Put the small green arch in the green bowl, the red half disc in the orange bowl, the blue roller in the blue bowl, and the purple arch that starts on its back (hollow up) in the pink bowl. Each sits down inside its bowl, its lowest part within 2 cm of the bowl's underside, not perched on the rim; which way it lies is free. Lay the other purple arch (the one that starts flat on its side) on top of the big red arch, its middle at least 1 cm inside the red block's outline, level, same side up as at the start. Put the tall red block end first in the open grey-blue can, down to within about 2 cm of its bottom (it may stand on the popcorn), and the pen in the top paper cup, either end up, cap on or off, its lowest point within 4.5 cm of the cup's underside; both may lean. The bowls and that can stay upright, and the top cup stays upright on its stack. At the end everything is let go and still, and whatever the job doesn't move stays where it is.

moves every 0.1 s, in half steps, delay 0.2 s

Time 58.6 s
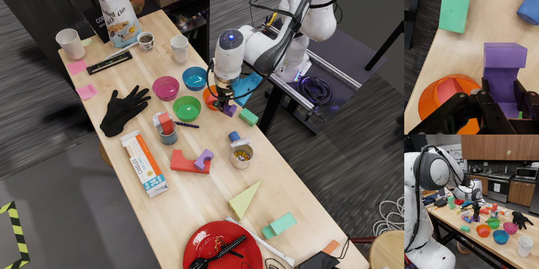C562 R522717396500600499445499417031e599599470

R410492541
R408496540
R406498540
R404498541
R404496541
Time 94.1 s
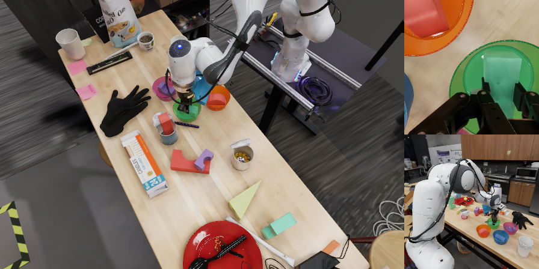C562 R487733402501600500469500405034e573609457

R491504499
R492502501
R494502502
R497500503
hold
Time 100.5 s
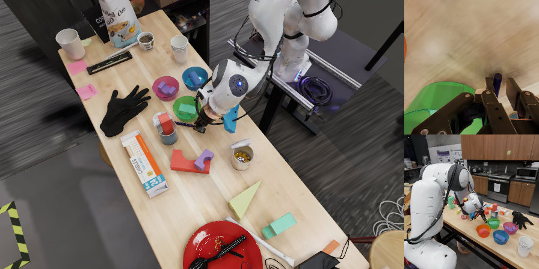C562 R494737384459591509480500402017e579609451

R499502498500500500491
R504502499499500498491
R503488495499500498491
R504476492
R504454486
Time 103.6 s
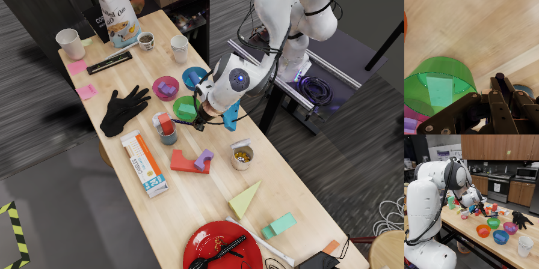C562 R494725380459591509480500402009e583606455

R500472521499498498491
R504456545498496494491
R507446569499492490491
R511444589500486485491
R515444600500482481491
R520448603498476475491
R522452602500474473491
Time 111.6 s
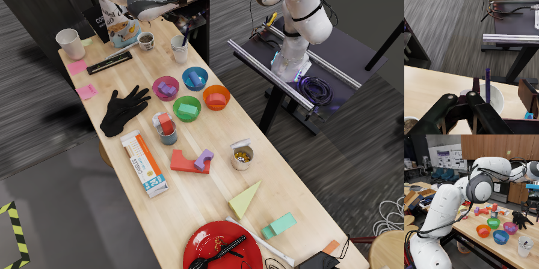C562 R474675478552572547566502425054e553622460

R496504499500496494520
R496504499500496494511
R496500501501496496500
hold
hold
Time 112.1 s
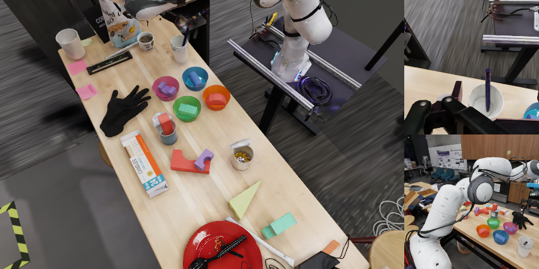C562 R473674477552571547566501425088e551624460

hold
hold
hold
hold
hold
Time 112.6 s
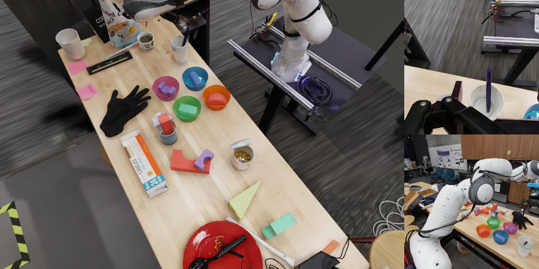C562 R472674478553571548567500426088e550625460

hold
hold
hold
hold
hold
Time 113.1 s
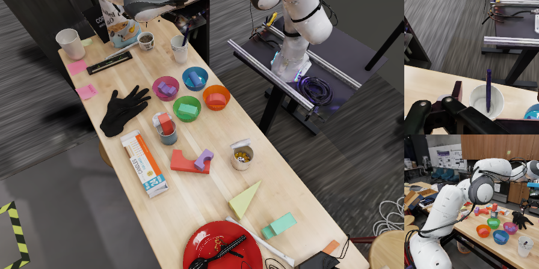C562 R472673477552570548567500426088e550625459

hold
hold
hold
hold
hold
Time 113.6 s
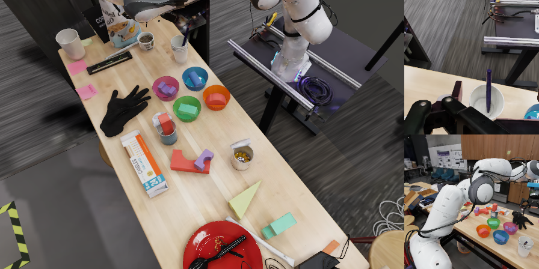C562 R472673478552570548567501426088e550625459

hold
hold
hold
hold
hold
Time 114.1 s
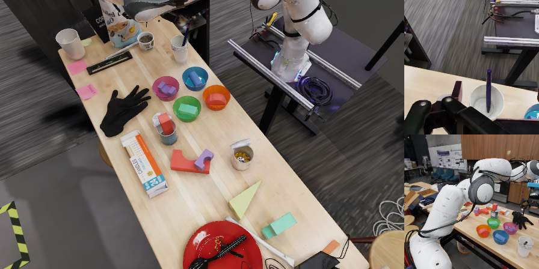C562 R472673478552570548567501426088e550625459

done
